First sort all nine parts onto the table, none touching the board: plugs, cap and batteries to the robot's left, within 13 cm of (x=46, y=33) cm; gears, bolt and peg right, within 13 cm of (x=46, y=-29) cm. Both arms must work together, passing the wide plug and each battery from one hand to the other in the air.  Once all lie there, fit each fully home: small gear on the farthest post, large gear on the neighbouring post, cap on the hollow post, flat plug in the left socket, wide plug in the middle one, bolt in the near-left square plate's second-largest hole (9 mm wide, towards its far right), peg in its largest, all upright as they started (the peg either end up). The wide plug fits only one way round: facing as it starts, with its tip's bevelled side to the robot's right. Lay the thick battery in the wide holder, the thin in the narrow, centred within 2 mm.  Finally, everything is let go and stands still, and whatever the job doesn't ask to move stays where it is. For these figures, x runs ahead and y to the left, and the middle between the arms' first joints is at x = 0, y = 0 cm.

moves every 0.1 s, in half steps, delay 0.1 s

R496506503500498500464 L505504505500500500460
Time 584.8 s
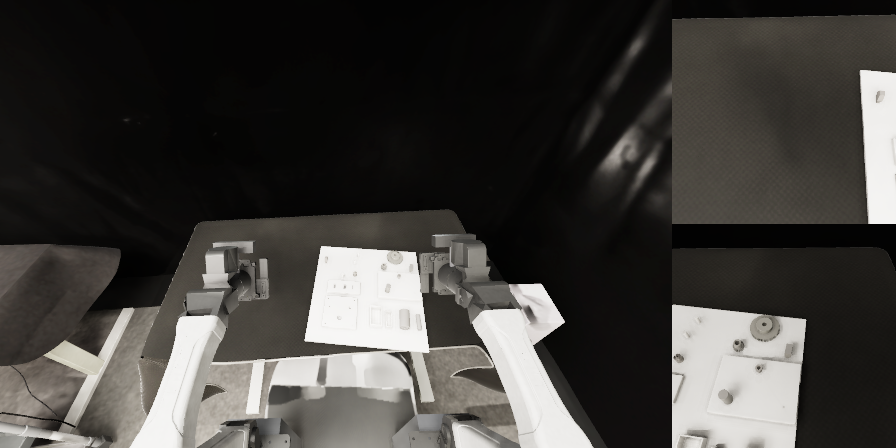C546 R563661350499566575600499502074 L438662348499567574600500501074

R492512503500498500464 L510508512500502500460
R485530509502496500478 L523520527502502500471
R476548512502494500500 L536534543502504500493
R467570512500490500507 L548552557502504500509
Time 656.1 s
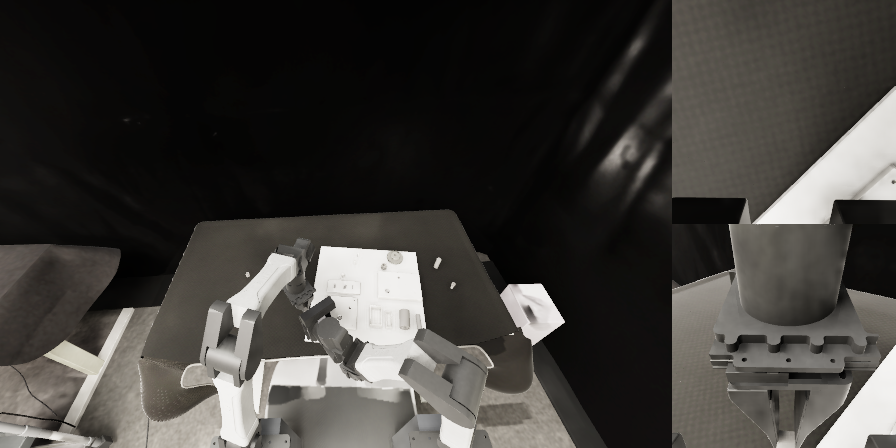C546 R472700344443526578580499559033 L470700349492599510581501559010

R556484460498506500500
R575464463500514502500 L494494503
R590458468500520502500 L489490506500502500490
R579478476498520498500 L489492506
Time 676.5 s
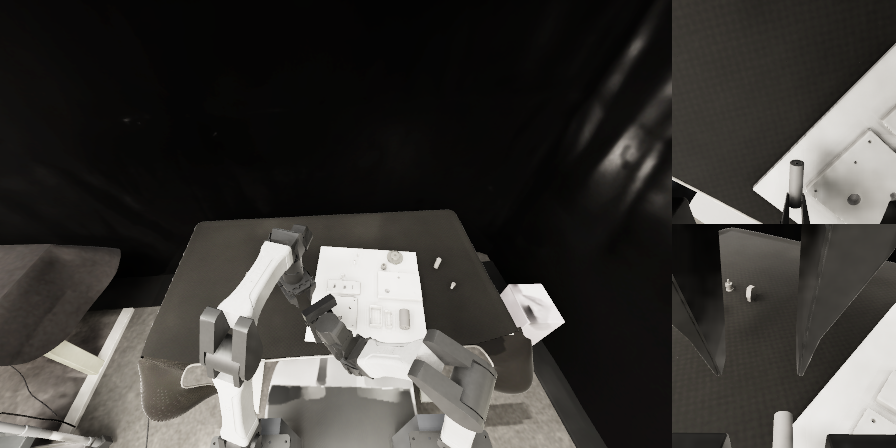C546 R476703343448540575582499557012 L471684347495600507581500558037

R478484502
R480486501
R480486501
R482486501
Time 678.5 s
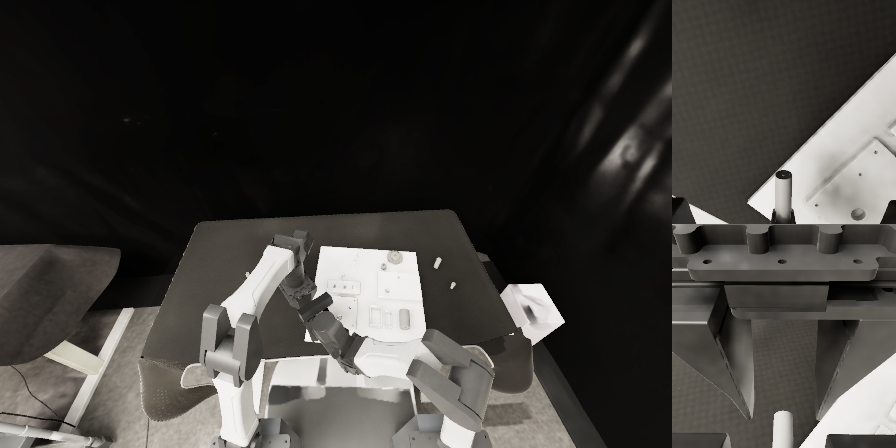C546 R473701344446538575581500559012 L471691347495600507581500558037

L501540504
L500538502
L499538496
L499536494
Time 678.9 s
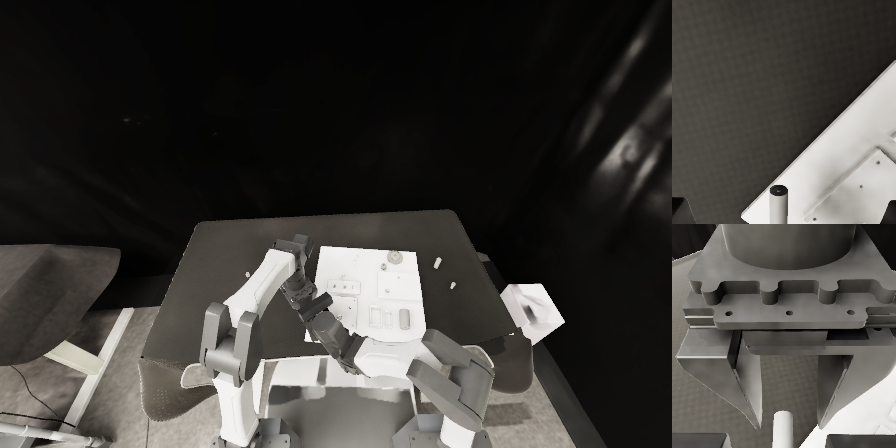C546 R473701344446538575581500559012 L471695348496600508581499558037

L499534494
L499534494
L499534492
L499534492
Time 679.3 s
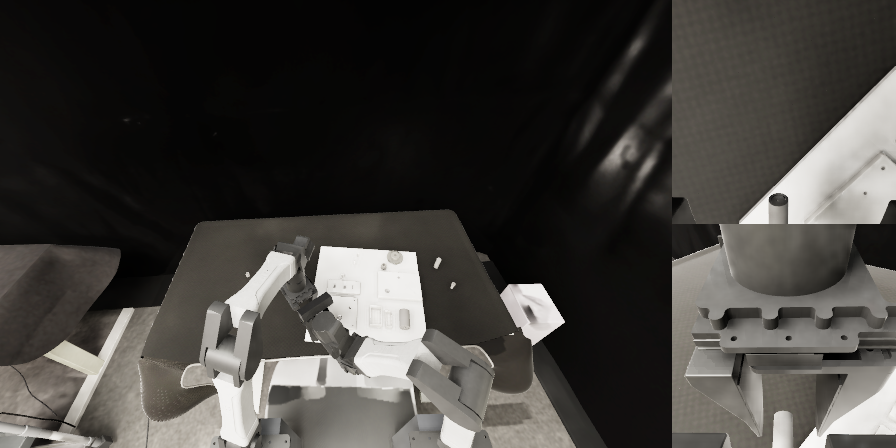C546 R473701344446538575581500559012 L471698348496599509581498558037

L499532492
L498530490
L498526490
L498524490
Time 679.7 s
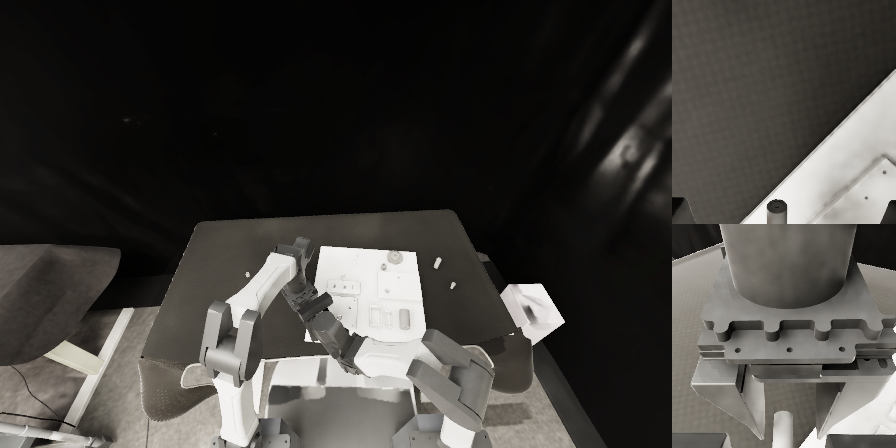C546 R473701344446538575581500559012 L472699349496599510581498558037

L498522488
L498522488
L498522488
L498518490
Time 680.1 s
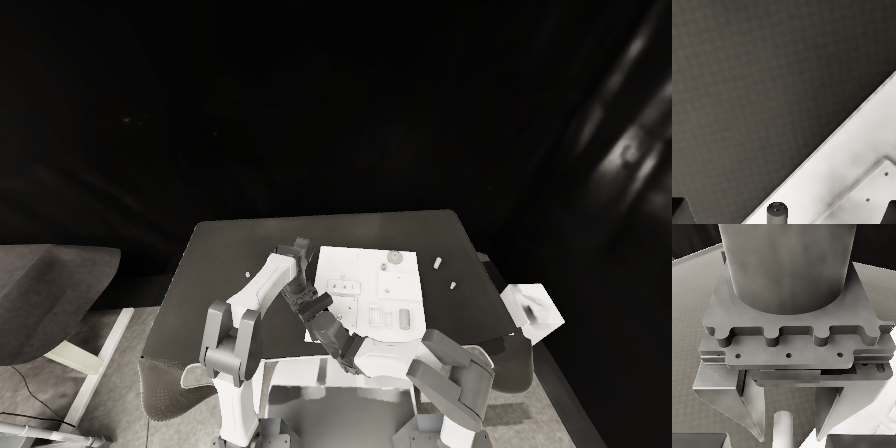C546 R473701344446538575581500559012 L471700348496600509581499558037

L499512496
L500508498
L500506498
L500504498
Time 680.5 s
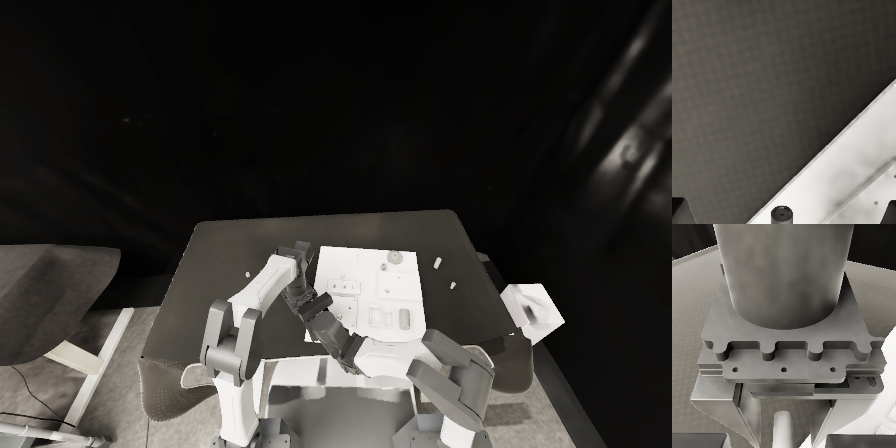C546 R473701344446538575581500559012 L471701347495600508581499558037

hold
L500500500500500500482
L500498500500500500482
L500496500500500500486
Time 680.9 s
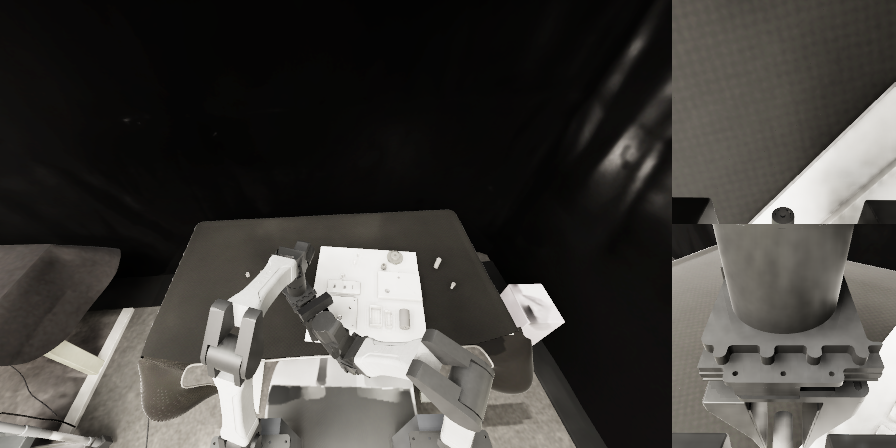C546 R473701344446538575581500559012 L471702347495600507581500558020

hold
L500498502500500500495
hold
hold
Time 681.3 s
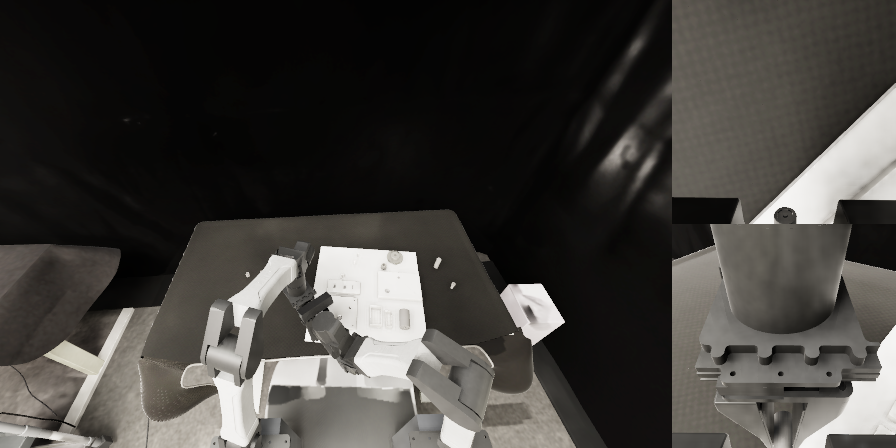C546 R473701344446538575581500559012 L471702347495600507581500558013

hold
L500498502500500500486
L500498502500500500486
L500498502500500500488
L500496502500500500488
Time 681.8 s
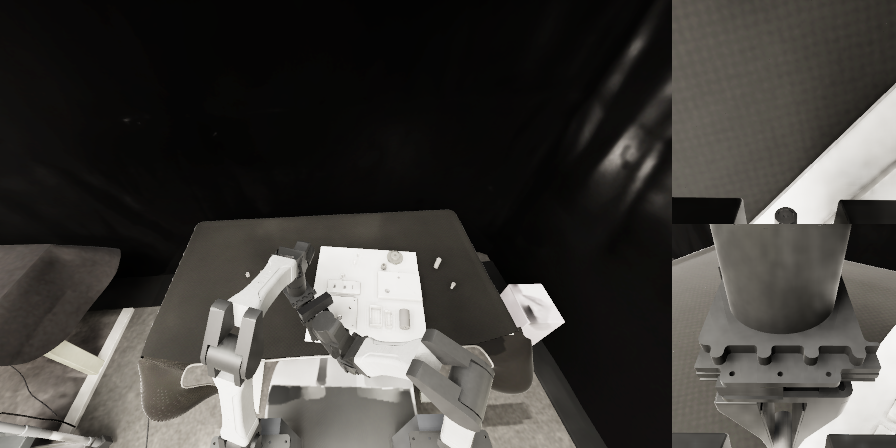C546 R473701344446538575581500558012 L471702347495600507581500558012

L500496502500500500488
hold
hold
hold
hold
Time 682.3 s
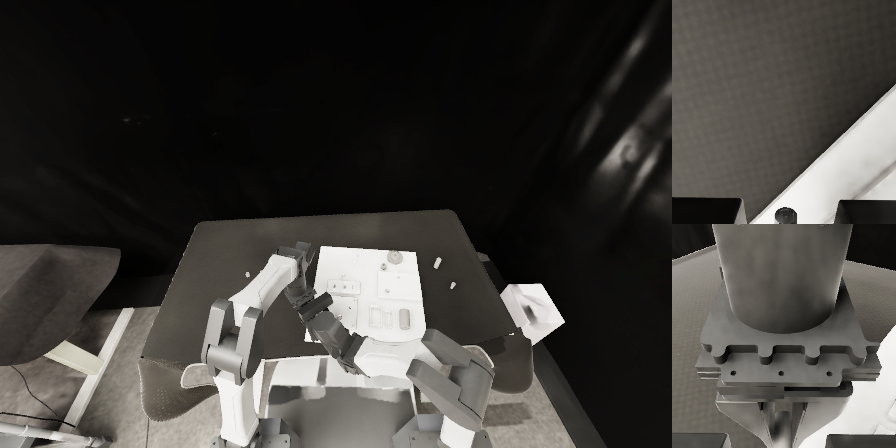C546 R473701344446538575581500558012 L471702347495600507581501558012

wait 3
R500500500500500500525
R500500502500500500525
R500500502500500500523
hold
R504500499 L499502496
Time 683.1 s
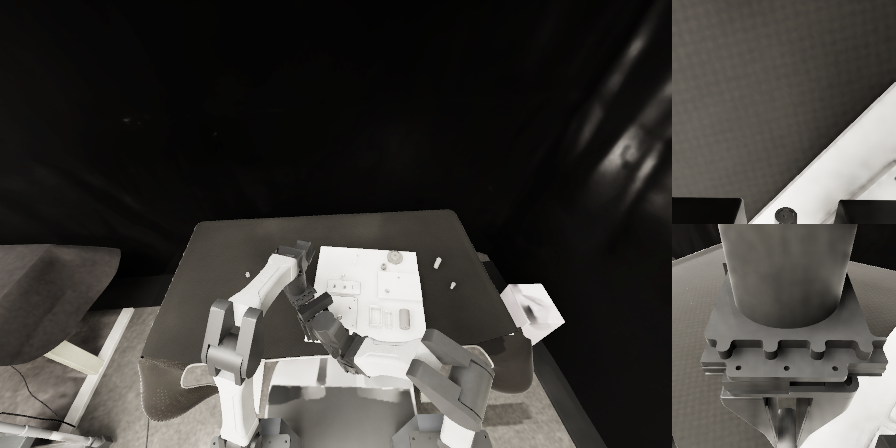C546 R473701344446538575581500559036 L471701348495600507581500558012

R506500497 L499502496
R512498488 L499502496
R521498478 L499502496
R537494467500504500500 L499502496
R552486459500508500500
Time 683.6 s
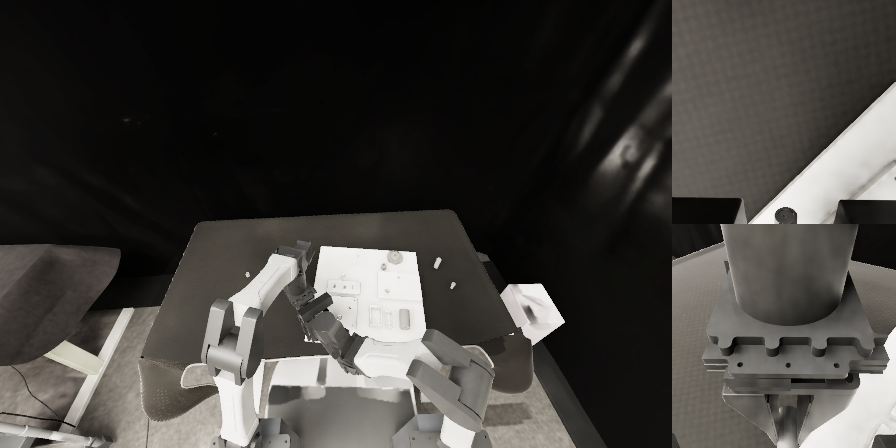C546 R473701343445538574581500559036 L471701348495600507581500558012

R570470460502514502520 L493496497
R585462465502524502520 L488492500500502500490
R577478475500524498510 L488492500
R588492481495528495500 L476482502500506500490
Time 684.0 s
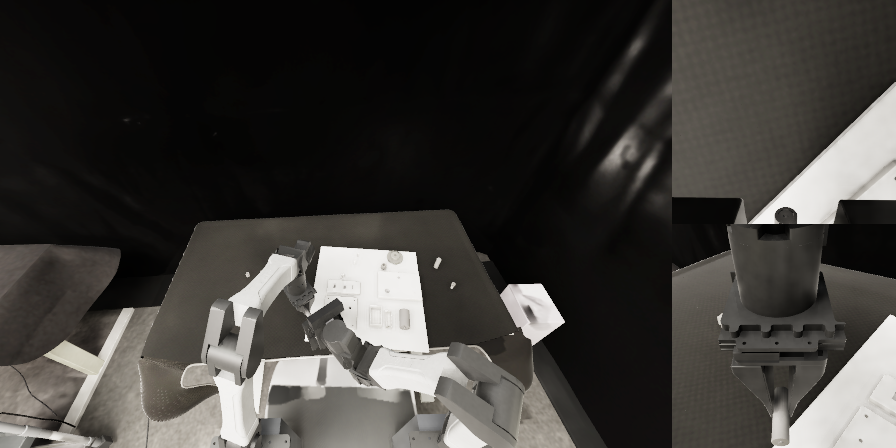C546 R480694337446534577582501557057 L471701348495600507581500558012

R600504481492532491500 L460474505500506500490
R612512477490534490500 L452470506500508500490
R619510482492538489500 L441460510500510500490
R623512485492540491500 L433456509500514500490
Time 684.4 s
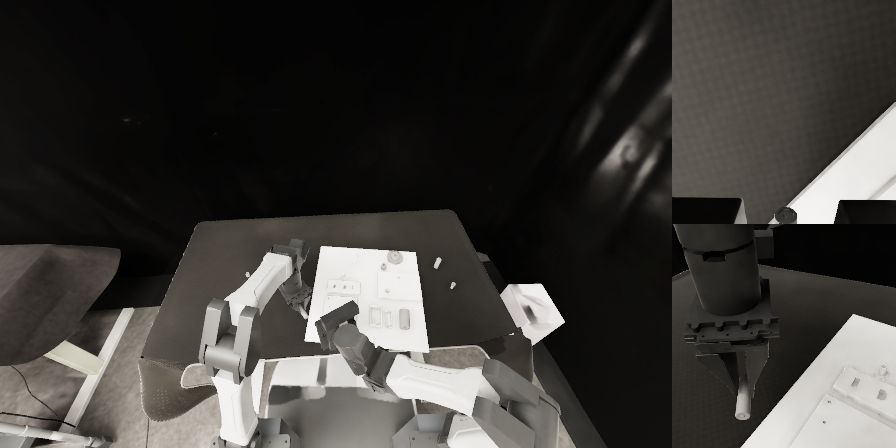C546 R489689335453533582587502549055 L466701349494600507582500557012

R629520484492542489500 L426454508500516500490
R633528483492544489500 L418458508498518500490
R633532485492546487500 L414462505496520499490
R635536485490546488500 L410466507496522499490
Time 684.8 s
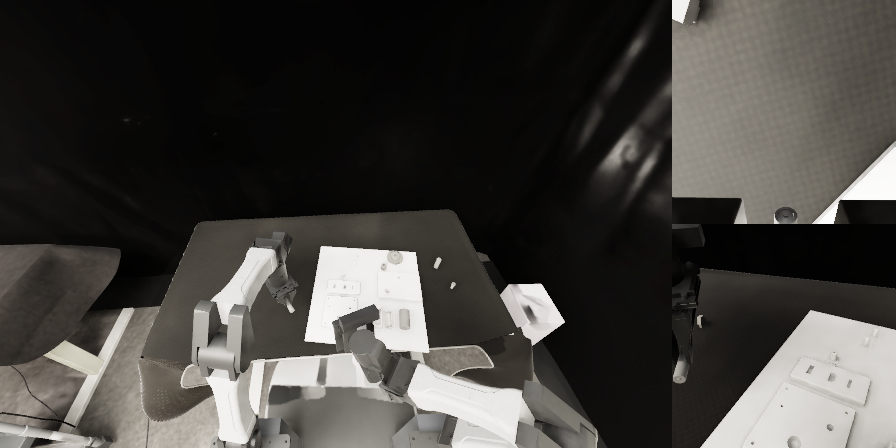C546 R502687333465533588593504535055 L455696353494599509585500553012

R609536487490536488500 L435478499496518499490
R607538486492536489500 L435492497492520499490
R609544484492536489500 L433502497490522500490
R621546481492538489500 L420504506492522499490
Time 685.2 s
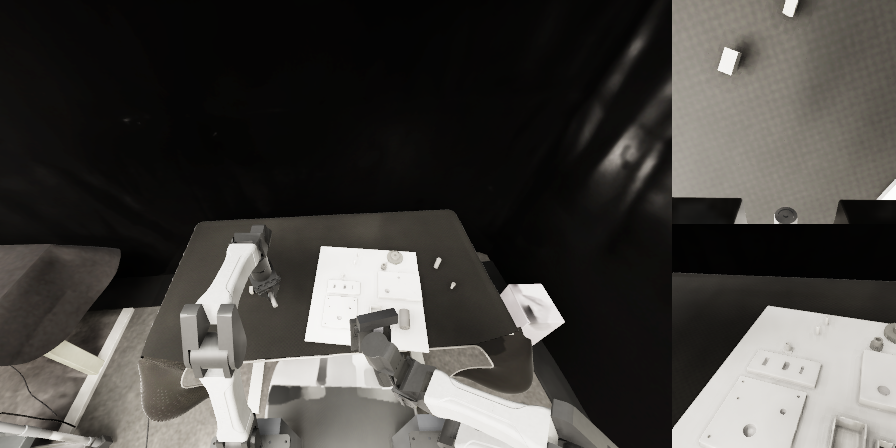C546 R514687332478534591598504522055 L443692355495599511588499548012

R601540485494532489500 L432504504492516499490
R597544486494532491500 L431510502492518499490
R599552483492532491500 L432516504491520497490
R604554482492534491500 L432518505493520497490
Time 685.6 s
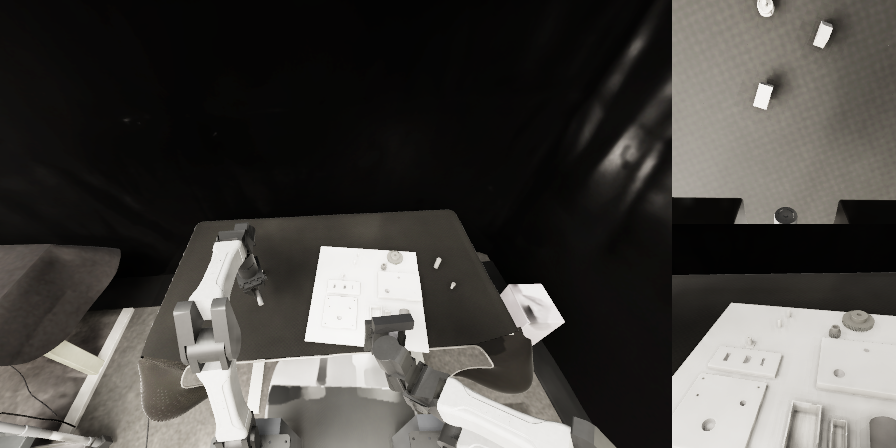C546 R525689331490535593599504510055 L432693357494599511591501542012

R602556481494534491500 L422530507493518497490
R594558480494532491500 L422538507496520499490
R580554480494526491500 L443532510498518498490
R572552484495524493500 L450540517500516498490
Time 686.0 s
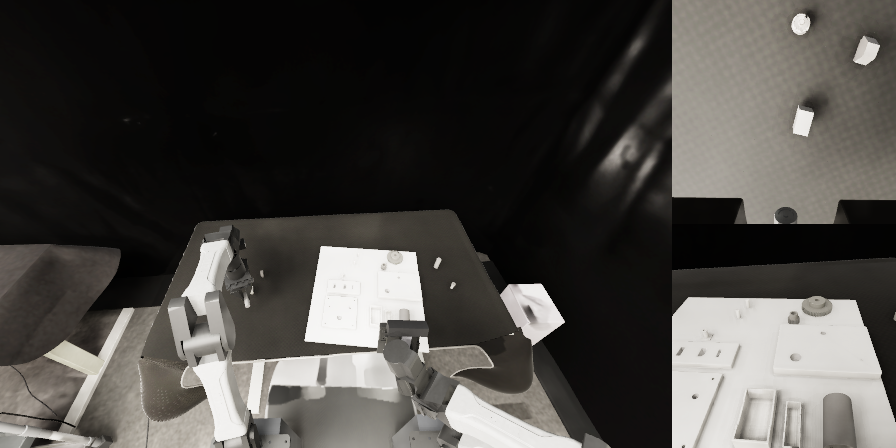C546 R537695330503537593600502496055 L420698357496600506593502536012

R562546485497522494500 L455544522504514499490
R553540487497518494500 L464538524504512499490
R543530489499516496500 L467540522506510499490
R535520492502514498500 L472540517504508499490
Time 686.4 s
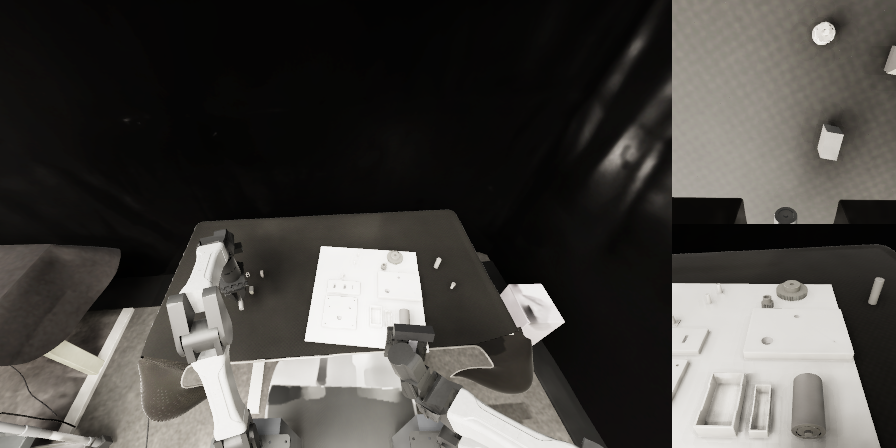C546 R542700328508539592600500492055 L415703358496600506595502531012

R534516494502514500500 L478536514504506499490
R532516495502514500500 L481542507
R528512495502512500500 L486544502
R525512494504510499500 L488540500
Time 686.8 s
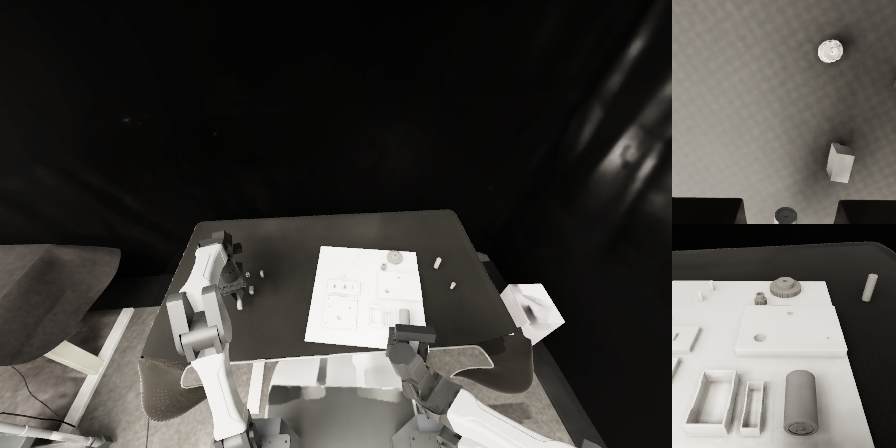C546 R543701328510539592599499490055 L413706360495600509596502529012

R523512494504510499500 L490538500
R525512494502510500500 L490536500
R520508497502510500500 L492534499
R512502498502506502500 L492534499
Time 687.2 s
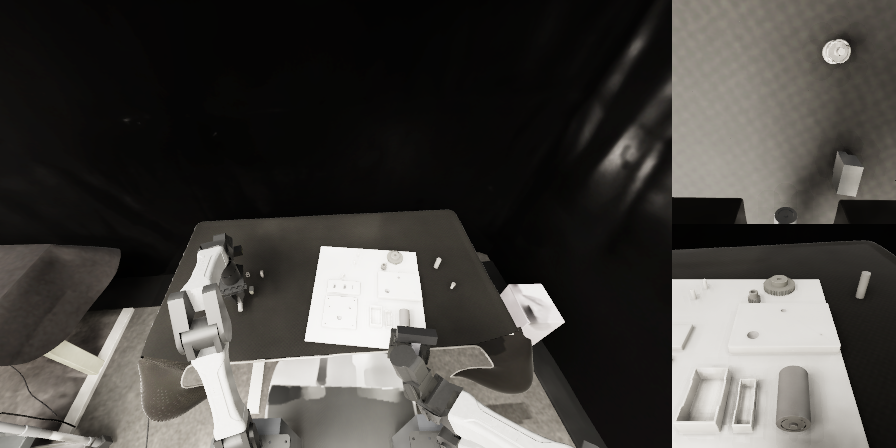C546 R546702328513538592599499487055 L413710361495600509596502529012

R506502499 L492532499
L492530499
L491528497
L493524497
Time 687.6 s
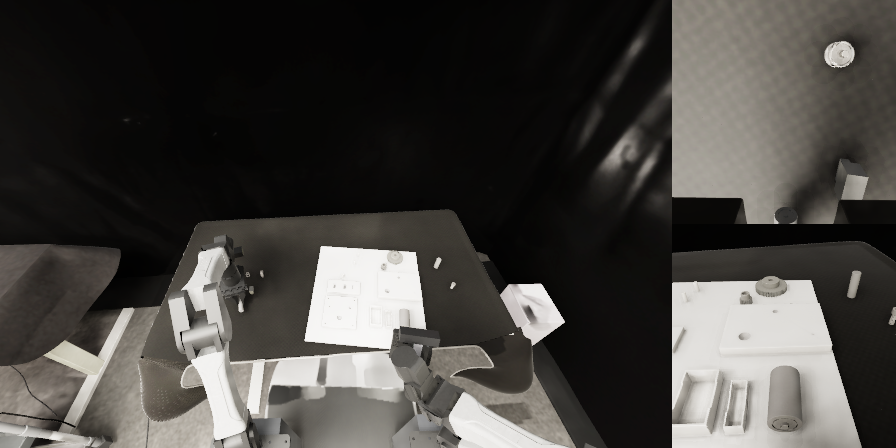C546 R547702328514538592599500485055 L412711361495599509596502529012

L493522495
L493520495
L493520495
L493520495
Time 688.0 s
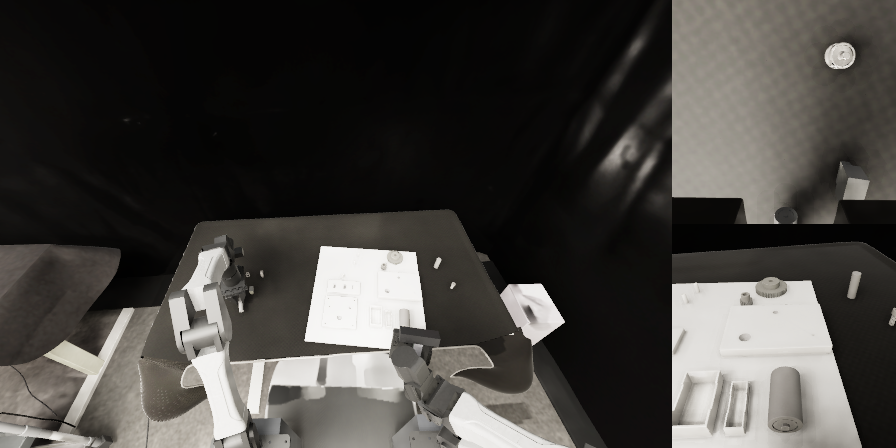C546 R547702328514538592599500485055 L412712361495599509596502529012

L493518495
L497512496
hold
hold
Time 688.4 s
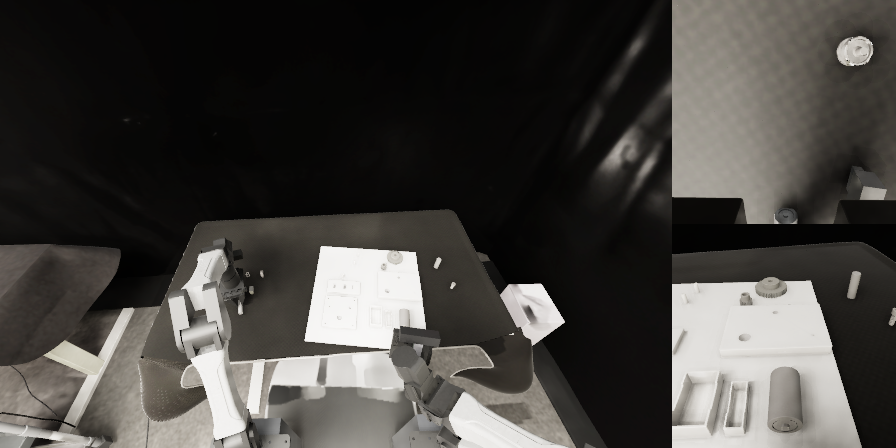C546 R547702328514538592599500485055 L412714360497600508596501529012

hold
R489488508505496503500 L500500500500502500521
R479478518510494509500 L500500500500500500521
R476474524512492510500 L500494500500500500520
R476476528512490510500 L500488498
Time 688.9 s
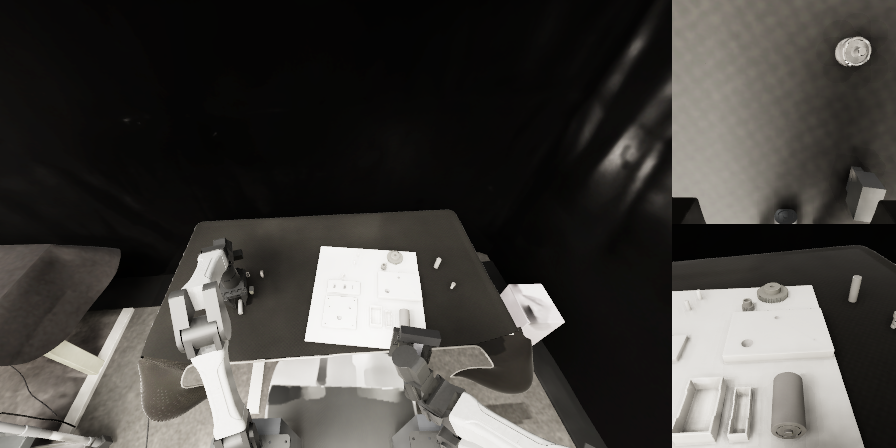C546 R546700329513535593599503485055 L412714360497600508596501528033

R481484532509490505500 L500484498
R483490533506488501500 L500482498
R490498534504488497500 L500470498
R492500534501490496500 L500460498
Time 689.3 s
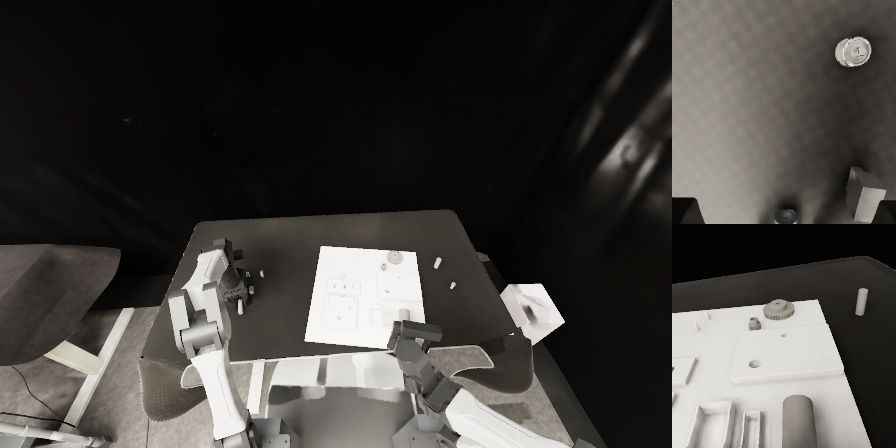C546 R545698334512531594599508485055 L412714360497600508596501528033

R496504535501492496500 L504442497
R498506535499492494500 L507426495
R500504535499494496500 L524412486502496500500
R497502533499494496500 L539404477502494500500
